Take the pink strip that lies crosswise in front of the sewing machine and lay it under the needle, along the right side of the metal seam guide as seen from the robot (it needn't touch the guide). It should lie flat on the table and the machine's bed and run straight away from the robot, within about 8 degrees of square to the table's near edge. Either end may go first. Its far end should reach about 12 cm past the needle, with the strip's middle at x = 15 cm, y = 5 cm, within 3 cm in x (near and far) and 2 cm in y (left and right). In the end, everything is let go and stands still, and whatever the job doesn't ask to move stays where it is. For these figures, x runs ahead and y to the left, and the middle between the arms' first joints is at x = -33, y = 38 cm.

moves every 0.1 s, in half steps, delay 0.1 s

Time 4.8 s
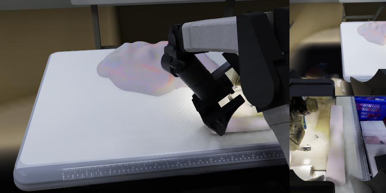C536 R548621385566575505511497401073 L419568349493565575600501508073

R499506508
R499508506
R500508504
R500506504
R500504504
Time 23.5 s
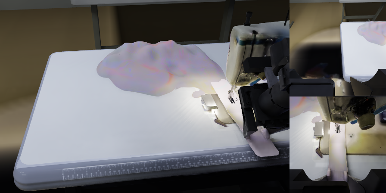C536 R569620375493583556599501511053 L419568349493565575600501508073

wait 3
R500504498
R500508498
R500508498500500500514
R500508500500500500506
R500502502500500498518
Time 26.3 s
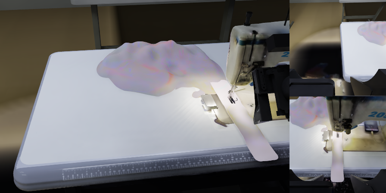C536 R570600366492573568599501511075 L419568349493565575600501508073

hold
hold
hold
hold
hold
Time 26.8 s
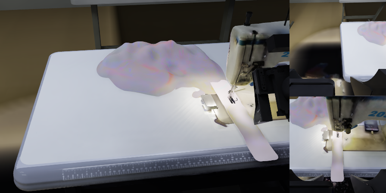C536 R570600365492573567599501511075 L419568349493565575600501508073

hold
hold
hold
hold
hold
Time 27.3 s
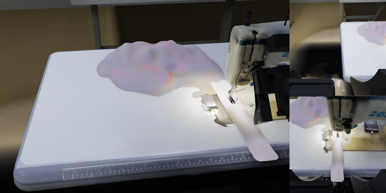C536 R570600365492573567599501511075 L419568349493565575600501508073

hold
hold
hold
hold
hold
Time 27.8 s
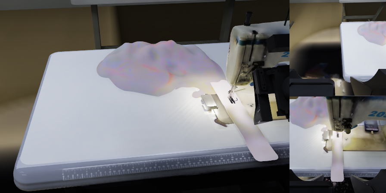C536 R570600365492573567599501511075 L419568349493565575600501508073

done
